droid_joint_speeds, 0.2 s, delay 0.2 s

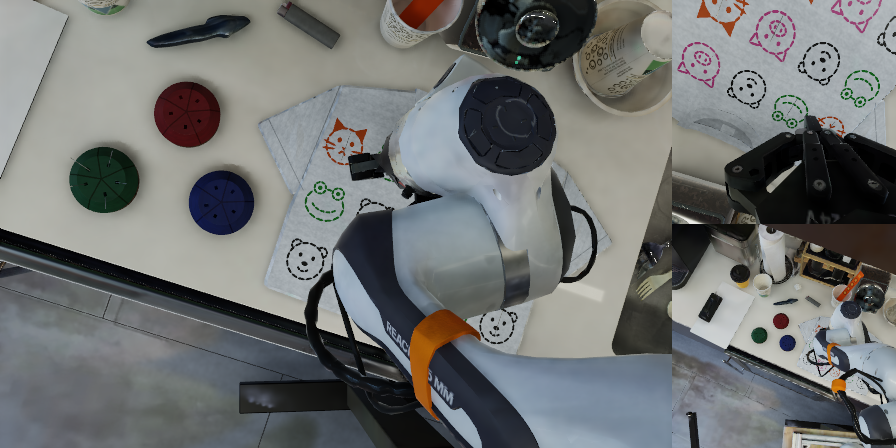R joints 13 18 0 -132 -1 152 3, 516 118 239, 1 -1 -100, -17 98 -1, 2. Camera 439 300 1010, 1 -15 -99, 1 -99 15

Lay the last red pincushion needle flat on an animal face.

[0.07, -0.06, -0.34, -0.33, -0.11, 0.50, 0.40, 1.00]
